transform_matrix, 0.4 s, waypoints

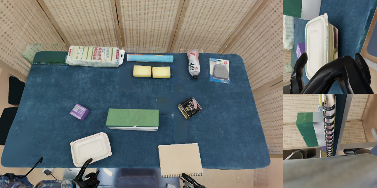R 134 -231 4, 79 60 -8, -9 -1 -100, 53, tips -10 92 124, -21 136 144, -26 78 90, -36 77 70, -51 84 61. L 168 197 62, 83 -6 -56, -56 -20 -81, 90, tips 27 72 133, 40 149 140, 37 73 85, 46 78 65, 62 74 56. Camera 230 -13 859, 36 0 -93, 3 -100 1
right matrix: 0.601 -0.091 0.794 0.134 -0.798 -0.013 0.603 -0.231 -0.045 -0.996 -0.080 0.004; gripper: 0.053; thumb: -0.010 0.092 0.124; index: -0.021 0.136 0.144; middle: -0.026 0.078 0.090; ring: -0.036 0.077 0.070; little: -0.051 0.084 0.061
left matrix: 0.064 -0.560 0.826 0.168 -0.979 -0.196 -0.056 0.197 0.193 -0.805 -0.561 0.062; gripper: 0.090; thumb: 0.027 0.072 0.133; index: 0.040 0.149 0.140; middle: 0.037 0.073 0.085; ring: 0.046 0.078 0.065; little: 0.062 0.074 0.056

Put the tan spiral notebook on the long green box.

right matrix: 0.604 -0.089 0.792 0.148 -0.796 -0.013 0.606 -0.229 -0.044 -0.996 -0.078 0.004; gripper: 0.049; thumb: -0.010 0.091 0.125; index: -0.021 0.137 0.144
left matrix: 0.065 -0.559 0.826 0.168 -0.979 -0.196 -0.056 0.197 0.193 -0.805 -0.560 0.062; gripper: 0.096
